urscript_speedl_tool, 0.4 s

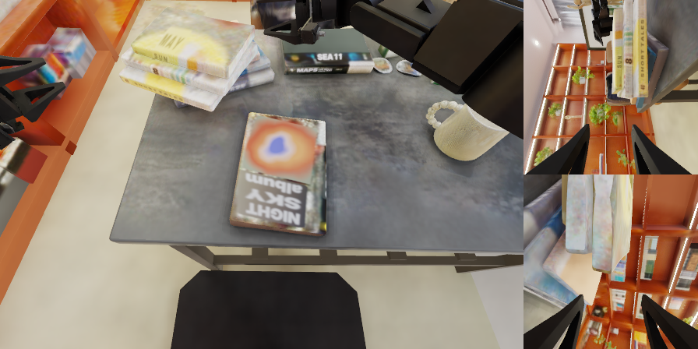R 10 269 515, -97 24 10, -24 -97 4, 59. L -348 259 320, 79 4 62, -4 100 -3, 42. Base. Camera 387, 0 88 47, 100 0 0

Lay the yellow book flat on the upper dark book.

speedl(in_tool([0.006, 0.000, -0.004, -0.01, 0.08, -0.04]), a=5) # right
rq_move(146) # right
speedl(in_tool([0.000, 0.000, 0.000, 0.00, 0.00, 0.00]), a=5) # left
rq_move(147) # left
set_base([0.000, 0.000, 0.000])
